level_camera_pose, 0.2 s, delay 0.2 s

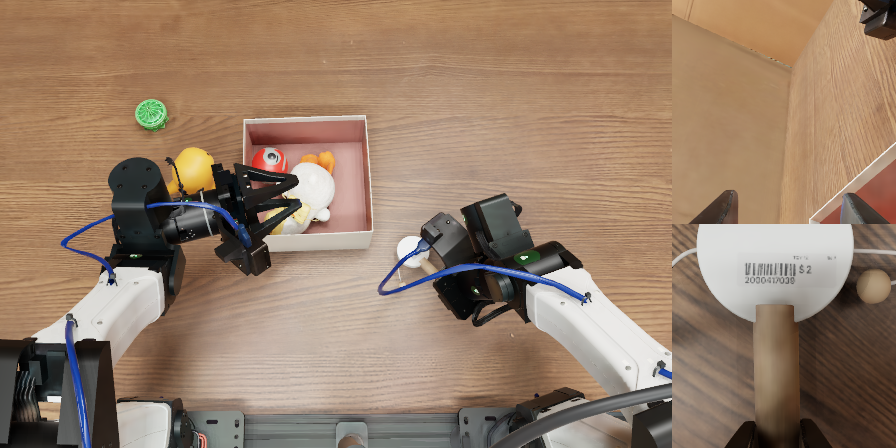R 174 855 188, -25 96 15, 76 10 65, 15. L -50 699 269, 95 8 29, 6 89 -44, 39. Camera 895, 1 95 31, 100 -1 0
R543714297475596515576510565015 L487675317595508529506589456039

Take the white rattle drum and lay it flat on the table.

R539698301448585505576544548008
